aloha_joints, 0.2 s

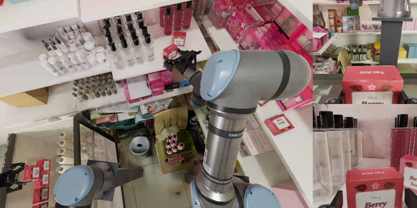R joints 93 -45 116 -242 -57 -5, 653 8 339, 80 58 -13, 59 -81 1, 88. L joints 178 -32 81 -66 -112 173, -17 715 110, 33 -91 -26, -94 -34 0, 69. Camera 77 2 937, 41 8 -91, 10 -99 -5
[3.102, -0.558, 1.410, -1.144, -1.949, 3.025, 0.79, 1.625, -0.784, 2.020, -4.224, -1.000, -0.094, 1.00]

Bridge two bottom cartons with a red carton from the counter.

[3.100, -0.550, 1.397, -1.138, -1.942, 3.027, 1.00, 1.628, -0.783, 2.011, -4.214, -1.003, -0.094, 0.54]
